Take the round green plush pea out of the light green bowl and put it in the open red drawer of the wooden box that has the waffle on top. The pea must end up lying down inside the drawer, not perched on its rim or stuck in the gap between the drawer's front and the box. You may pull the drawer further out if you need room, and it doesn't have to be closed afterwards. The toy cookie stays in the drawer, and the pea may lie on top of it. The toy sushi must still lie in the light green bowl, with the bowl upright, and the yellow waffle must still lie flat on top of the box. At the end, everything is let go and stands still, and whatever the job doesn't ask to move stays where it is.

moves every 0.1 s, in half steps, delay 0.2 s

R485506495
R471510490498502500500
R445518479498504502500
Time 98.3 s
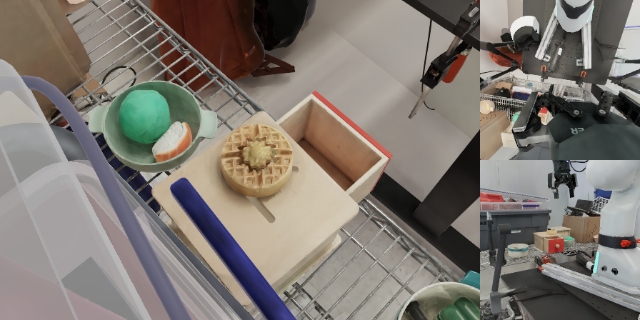C563 R614553350502599511580505440088e689459431

R420524471496506501500
R418522473498506502500
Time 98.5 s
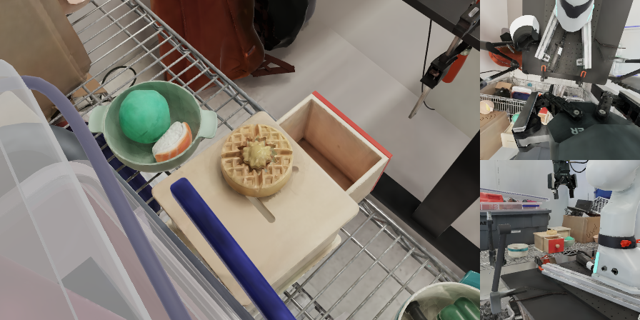C563 R613554349502599511579505439088e688458430

R410526471498506500500
R404526468498504502500
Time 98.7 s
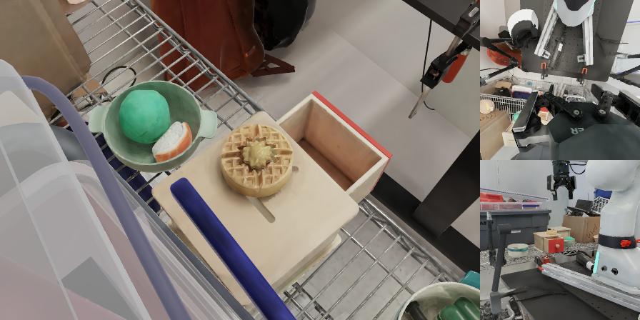C563 R609556347502600509578504438088e686456427

R397528467498504502500
R417522475
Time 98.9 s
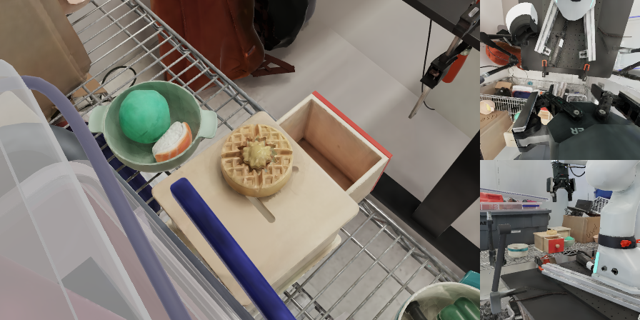C563 R604557345502600508576503436088e682454423

R415524475500502500500
R410524471500502502500
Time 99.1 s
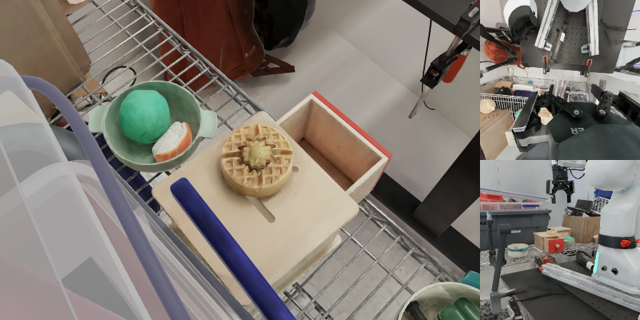C563 R599559343502600507576503435088e678452419

R401526467497502504500
R417520475
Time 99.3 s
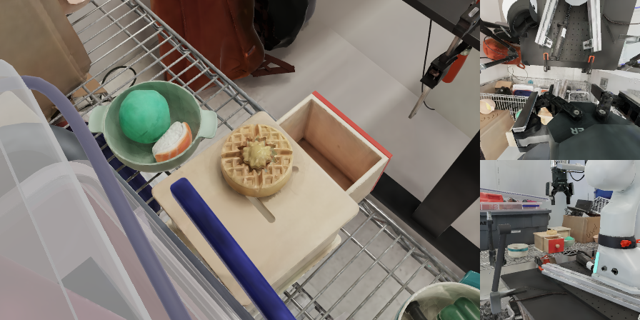C563 R593561341503600507574502433088e672450414

R415524475500502502500
R410526473500502502500
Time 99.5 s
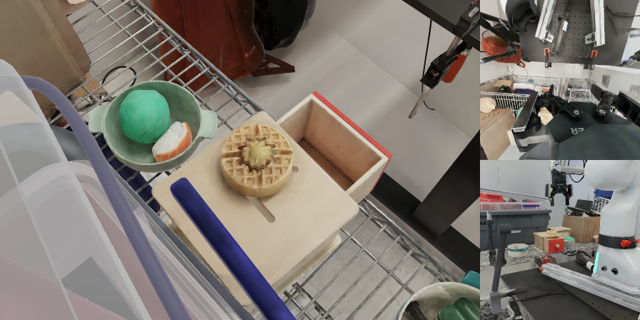C563 R588563339502600505573502432088e668449410

R400528469497504504500
R417522477
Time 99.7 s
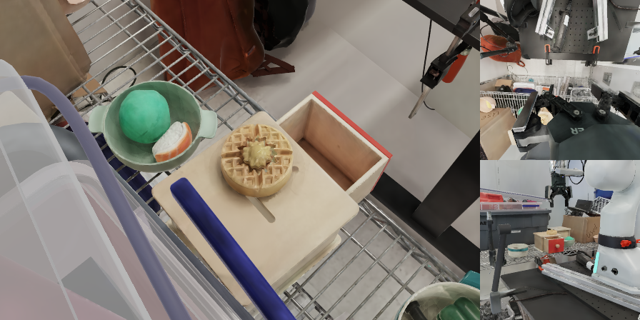C563 R583565337502600505572502431088e663448406

R415526475
R412526472498502502500
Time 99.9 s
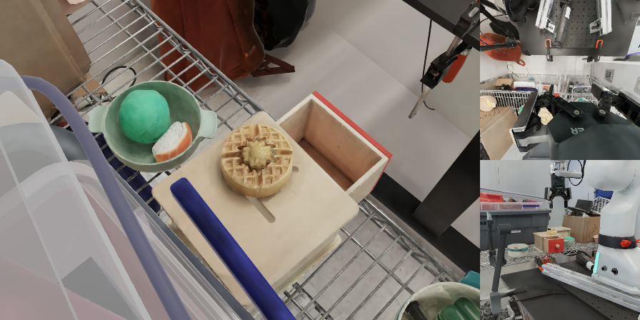C563 R577566335502600504571502430088e659448402

R401528465497502504500
R420524473
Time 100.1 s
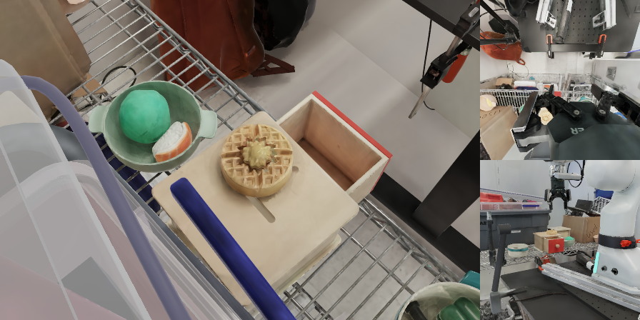C563 R572568334502600504570502429088e654449399

R418528471498502502500
R414532470496502501500
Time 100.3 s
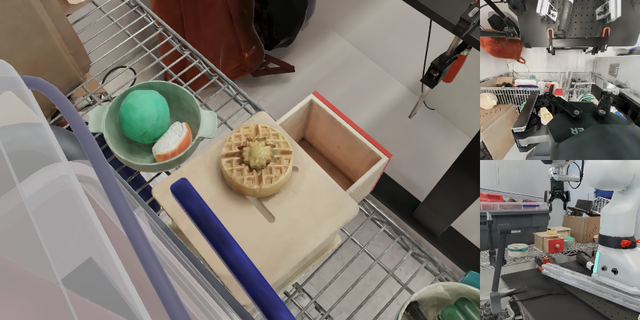C563 R567570332501600503569502428088e650449395

R405534466
R422528472
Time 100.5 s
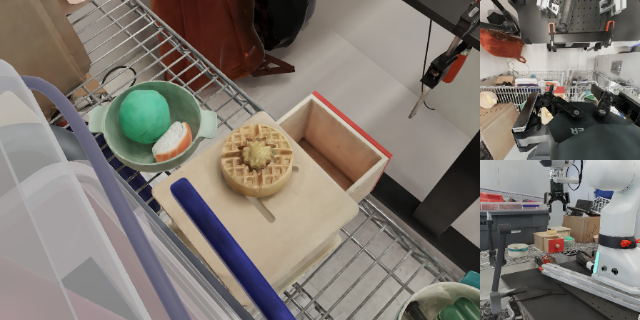C563 R562572330501600503569502427088e646450392

R421532469496502499500
R417536465
